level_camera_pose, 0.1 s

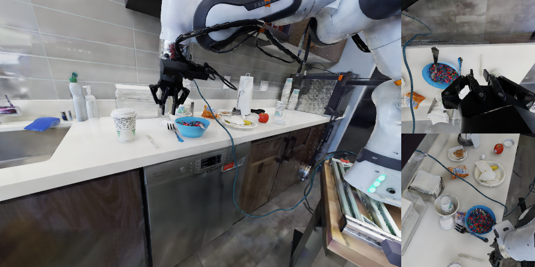R -111 115 503, -13 97 18, -87 -3 -49, 36. Camera 259, 3 36 93, 100 -8 0
R472529376487597518413497451036

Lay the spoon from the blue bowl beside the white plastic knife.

R494529385496600508405499469036
